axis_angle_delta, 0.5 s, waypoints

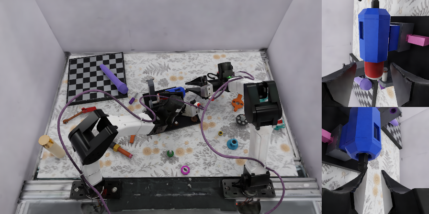R 446 -89 101, -2 98 -18, 60 15 79, 24. L 366 5 121, 83 -27 -48, -53 -17 -83, 61. Camera -181 24 963, 51 2 -86, 0 -100 -2

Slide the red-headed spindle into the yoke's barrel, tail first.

right position: -1.8 0.3 0.5; rotation: -0.23 0.97 0.01 43.4; gripper: 2.4
left rotation: 0.25 -0.42 0.87 0.1; gripper: 6.0
